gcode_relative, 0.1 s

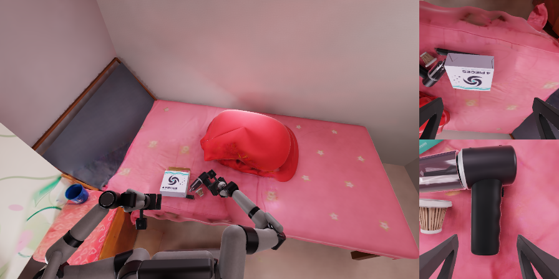R 480 -131 73, 45 35 -82, 63 -78 1, 59. L 294 186 304, 29 -2 -96, 1 100 -1, 89. Camera -41 -69 1214, 62 -3 -79, -3 -100 2

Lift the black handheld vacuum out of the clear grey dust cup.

T1 G91 G1 X6.3 Y3.5 Z-11.4 A-0.2 B-0.3 C0.2 S60.3
